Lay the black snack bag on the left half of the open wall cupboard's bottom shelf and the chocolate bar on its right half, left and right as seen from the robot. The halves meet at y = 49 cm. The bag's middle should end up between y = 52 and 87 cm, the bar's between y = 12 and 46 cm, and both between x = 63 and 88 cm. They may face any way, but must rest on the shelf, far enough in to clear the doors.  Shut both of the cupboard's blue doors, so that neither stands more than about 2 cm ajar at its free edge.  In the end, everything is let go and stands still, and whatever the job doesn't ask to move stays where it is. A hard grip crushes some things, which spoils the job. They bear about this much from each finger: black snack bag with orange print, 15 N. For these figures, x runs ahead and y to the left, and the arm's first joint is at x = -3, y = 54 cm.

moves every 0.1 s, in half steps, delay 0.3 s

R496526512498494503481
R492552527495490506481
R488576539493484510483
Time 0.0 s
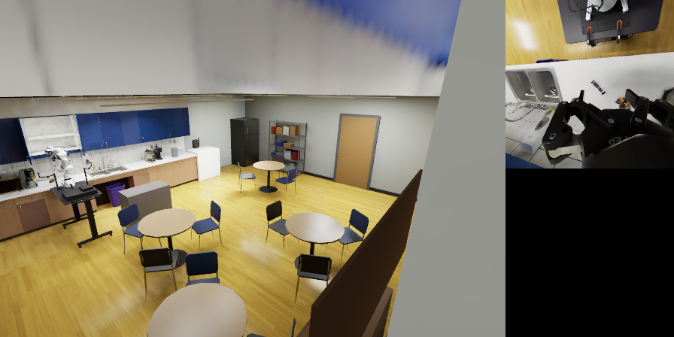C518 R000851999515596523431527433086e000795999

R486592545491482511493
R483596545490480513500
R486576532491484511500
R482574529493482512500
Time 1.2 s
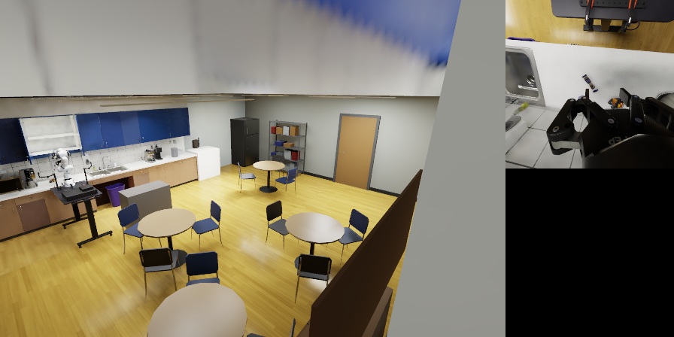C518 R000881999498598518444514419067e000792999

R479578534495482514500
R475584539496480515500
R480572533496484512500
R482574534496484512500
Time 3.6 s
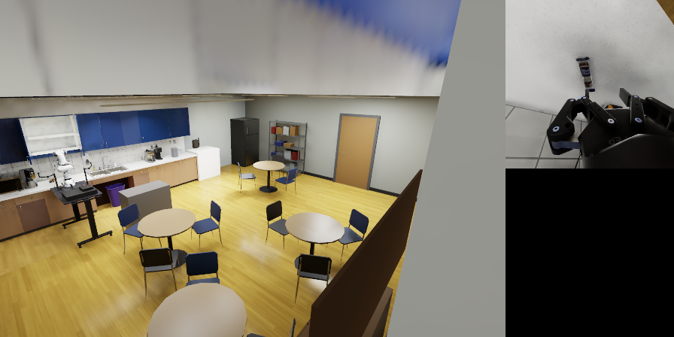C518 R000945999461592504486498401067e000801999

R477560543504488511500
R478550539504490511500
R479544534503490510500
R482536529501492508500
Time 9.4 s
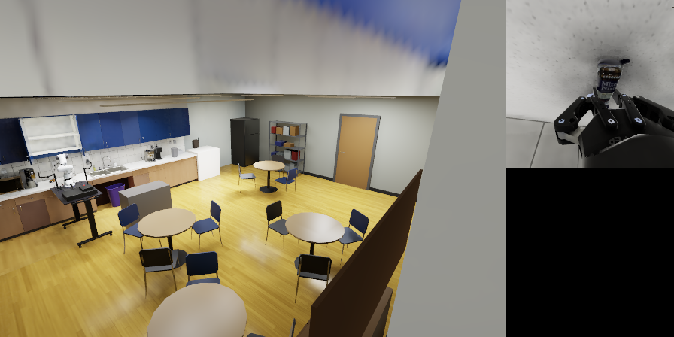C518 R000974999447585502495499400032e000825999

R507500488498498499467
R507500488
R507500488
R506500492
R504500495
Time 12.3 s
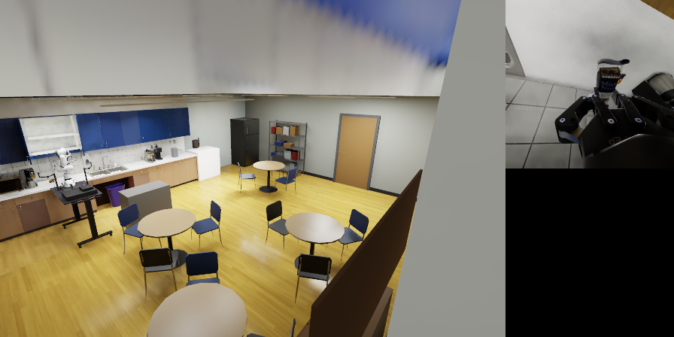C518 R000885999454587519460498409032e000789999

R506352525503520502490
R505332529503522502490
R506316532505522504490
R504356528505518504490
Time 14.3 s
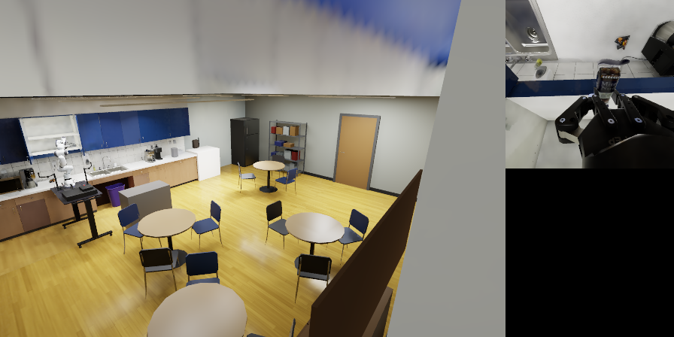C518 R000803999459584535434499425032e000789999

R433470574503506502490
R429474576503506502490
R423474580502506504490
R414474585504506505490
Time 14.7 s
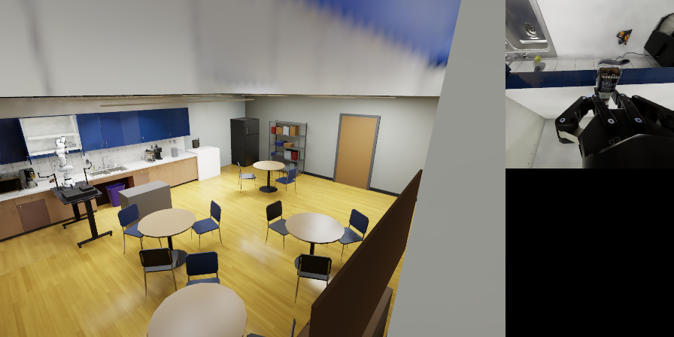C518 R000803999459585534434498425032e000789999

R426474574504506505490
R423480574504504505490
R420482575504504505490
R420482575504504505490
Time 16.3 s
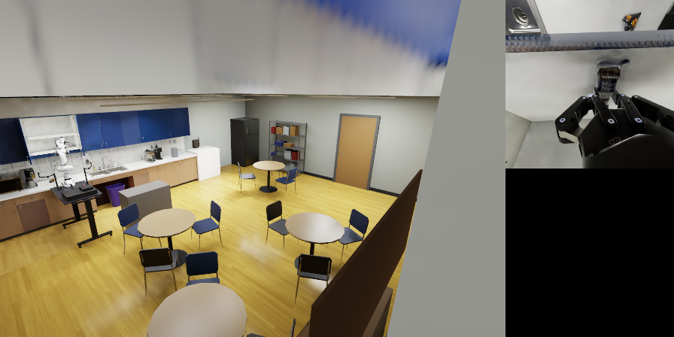C518 R000813999460586533434498425032e000796999

R481490515505504506490
R482490514505504506525
R482490514505504506525
R482490514505504506525
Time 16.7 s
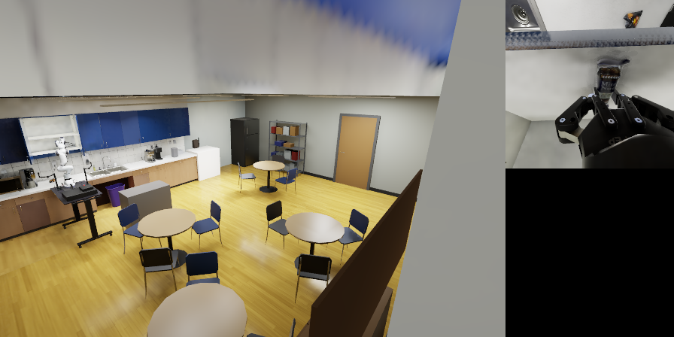C518 R000813999460585534434499425032e000796999

R482488514504504505519
R482486514505504506510
R483486512504504505500
R488488509502504504500
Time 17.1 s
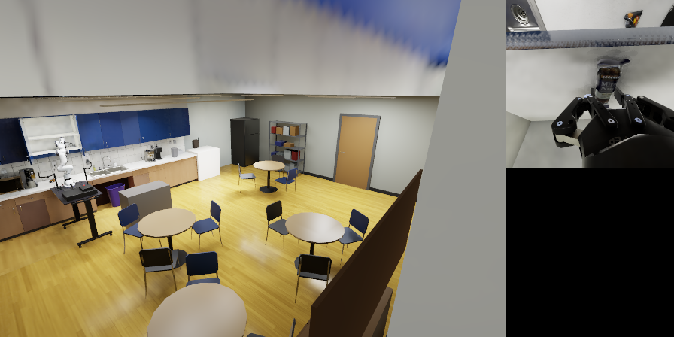C518 R000813999460585534433499425056e000796999

R494490505
R496492505
R498492506
R499496504
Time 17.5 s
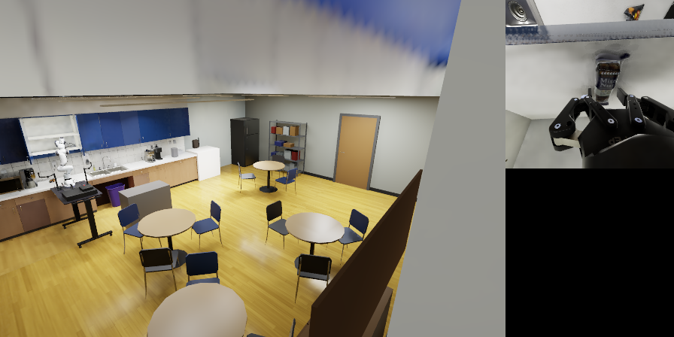C518 R000813999459584536432498426057e000796999

hold
hold
hold
hold
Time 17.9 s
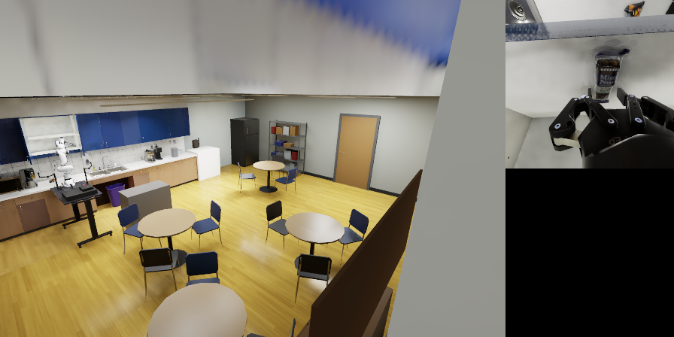C518 R000811999458583537432498427057e000796999

R502500497
R502500497
R502502497
R502502497
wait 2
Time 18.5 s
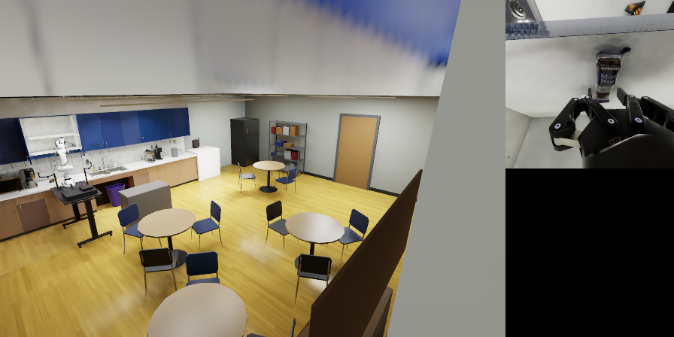C518 R000811999458583536432498427057e000796999

hold
R517480485
R533460470
R553448455
R571444441498500499500
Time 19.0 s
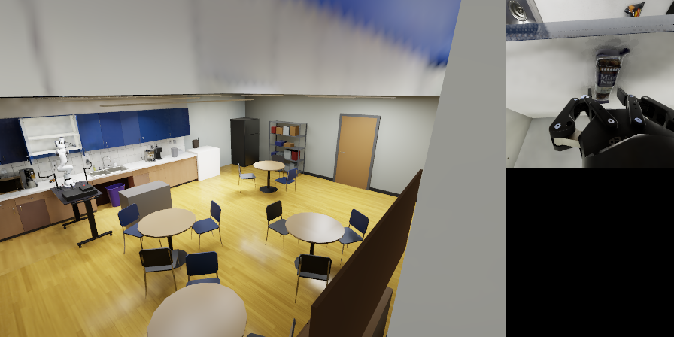C518 R000811999459584536432498427057e000796999

R581450434497498500500
R568470444
R568492438494496501500
R570510432490494500500
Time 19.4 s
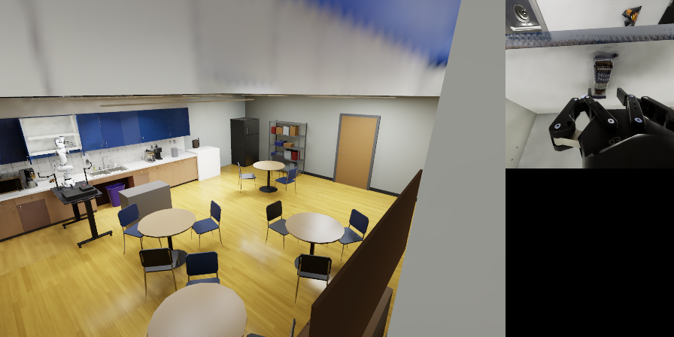C518 R000803999459584536432498427057e000794999

R577518426487492500500
R567516436490492503500
R566522430489490504500
R566532424489490504500
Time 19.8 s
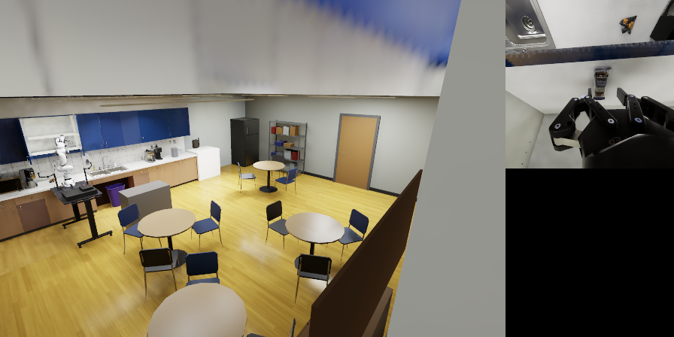C518 R000800999461586534431497428057e000791999

R571540418488490503500
R558534431489490504500
R544552433489490504500
R530570438488490506500
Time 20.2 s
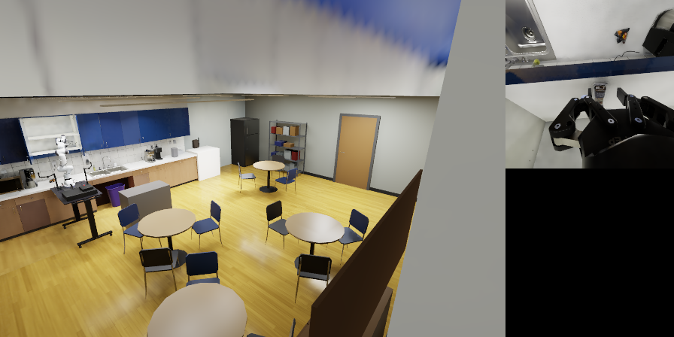C518 R000802999461587528432493427057e000790999

R523590437486490505500
R517576448489492504500
R509578456492492507500
R498582463494492508500
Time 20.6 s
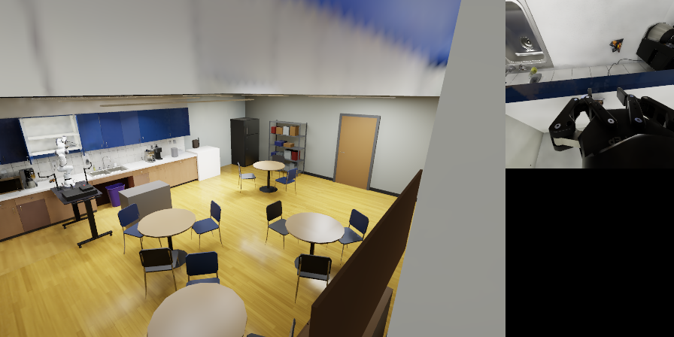C518 R000808999461589523433490426057e000789999

R490592464494492508500
R490578470495494506500
R486580469494494508500
R484582465494494508500
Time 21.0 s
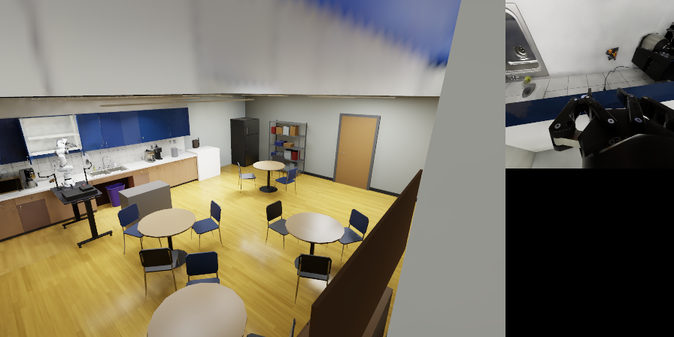C518 R000821999461591515435485426057e000789999

R482592464494492508500
R486576469497494508500
R484578468495494509500
R486580466495494509500
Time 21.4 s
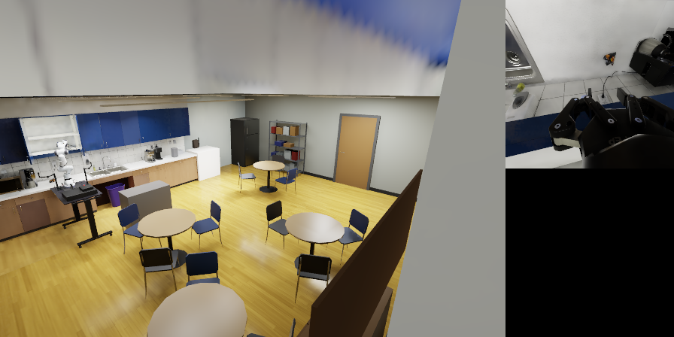C518 R000833999462592510436481426057e000789999

R482590464495494509500
R487574467497494508500
R487576467497494508500
R486580469495494509500
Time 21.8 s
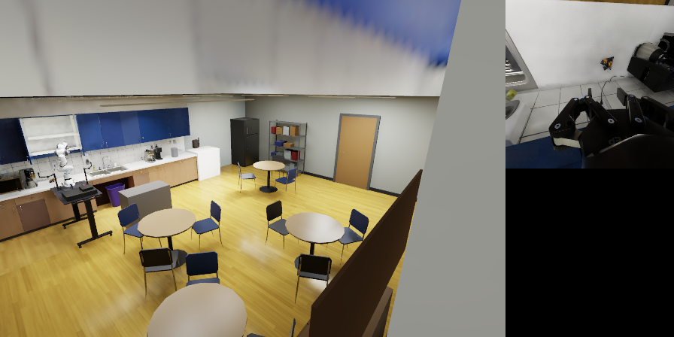C518 R000843999461592506437478425057e000789999

R483590469494494508500
R487578475495496509500
R485582476494496508500
R483586477494496508500
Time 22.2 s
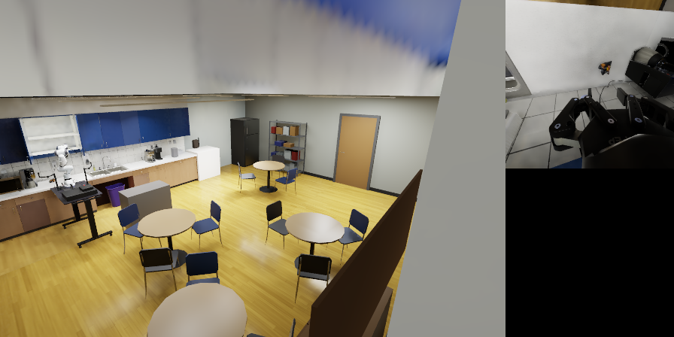C518 R000854999461592501439475425057e000789999

R479594474494496508500
R483578479495496506500
R483582479495496506500
R483584479494496508500
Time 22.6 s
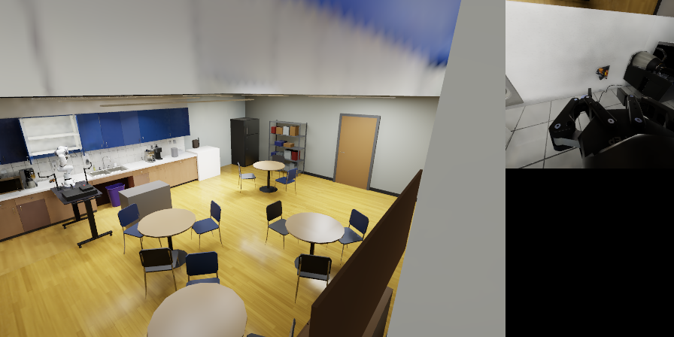C518 R000867999461592495440471426057e000789999

R481594475494496508500
R485580481495498506500
R485584481495498506500
R483586479495498506500
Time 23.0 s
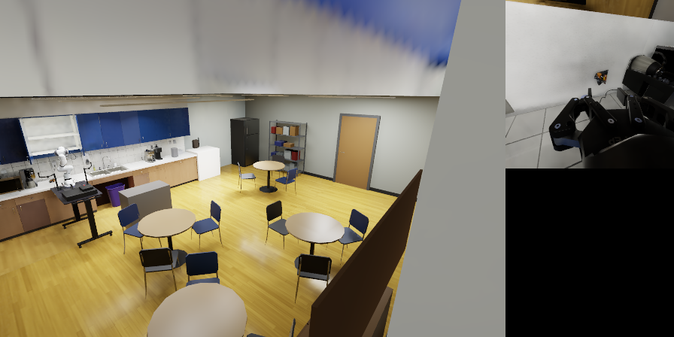C518 R000879999461591490442467426057e000789999

R483594477494498508500
R486580482495498506500
R484582485495498506500
R478584486494498505500
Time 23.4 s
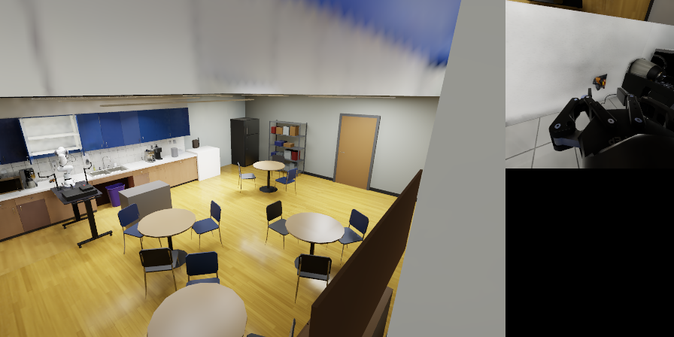C518 R000890999461591485443463427057e000789999

R473594486494498505500
R477580490495498506500
R471580495495498506500
R462580501494498505500
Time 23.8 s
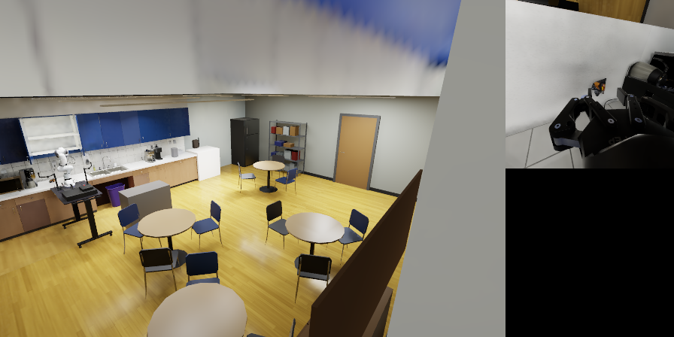C518 R000901999461590480444459428057e000791999

R451584505492498507500
R455570509494498505500
R448570518494498505500
R442568523494498505500
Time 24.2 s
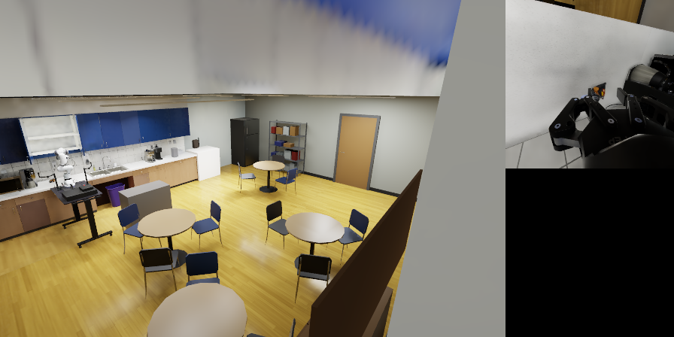C518 R000913999461589475445456429057e000793999

R431570528492498507500
R441558525495498506500
R435556528492498507500
R428554531492498507500
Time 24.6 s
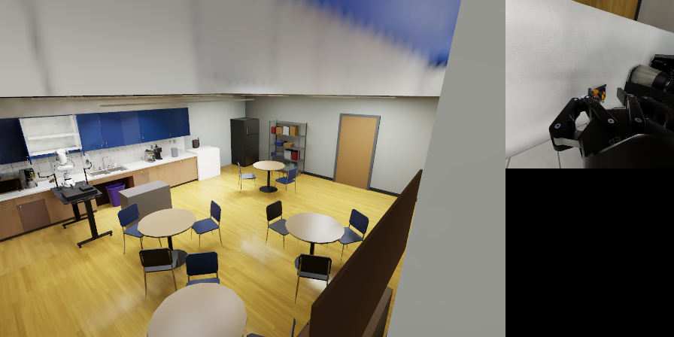C518 R000922999462587470447452430057e000798999

R420552535490498507500
R432544529491500505500
R430544532489500504500
R423542534489502504500
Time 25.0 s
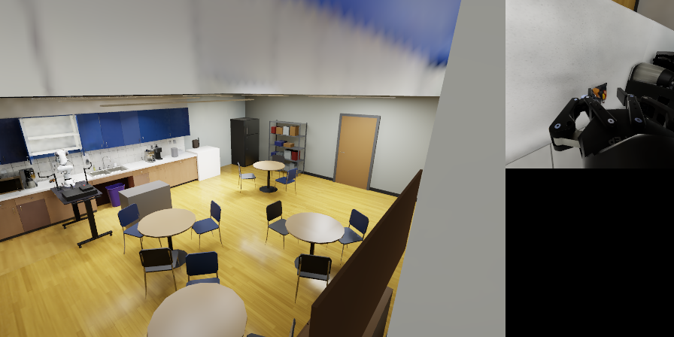C518 R000930999462586466448450431057e000805999

R415542538486502505500
R429536534489502504500
R428540535490502503500
R426542537489500501500
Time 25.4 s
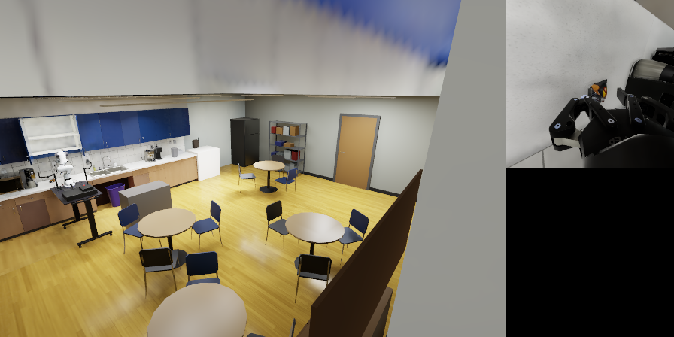C518 R000935999461584461450446432057e000814999

R420544539489500501500
R432540536492500501500
R438538535492500501500
R446534531492500501500
